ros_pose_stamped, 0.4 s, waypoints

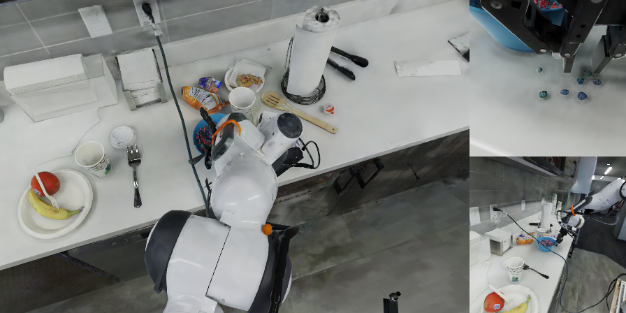R 628 -162 23, 26 24 -93, 60 -80 -4, 27. Camera 101 -113 1037, 45 0 -89, 1 -100 0
pose: {position: {x: 0.6279, y: -0.1625, z: 0.0228}, orientation: {x: -0.934, y: -0.308, z: -0.165, w: 0.074}}
gripper: {position: 0.0267}

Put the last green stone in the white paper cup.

pose: {position: {x: 0.6336, y: -0.1665, z: 0.0137}, orientation: {x: -0.937, y: -0.307, z: -0.158, w: 0.053}}
gripper: {position: 0.0263}
